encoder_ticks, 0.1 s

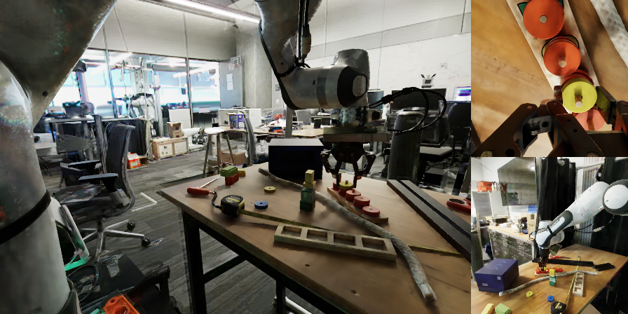R joints -5 36 5 -95 -4 136 -24, 709 0 47, 9 0 -100, -44 90 -4, 36. Camera 46 -297 280, 64 74 -22, 75 -66 -3
1992,2457,2110,968,2004,3596,1772,36

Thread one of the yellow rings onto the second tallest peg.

1994,2482,2109,1010,2001,3554,1773,0
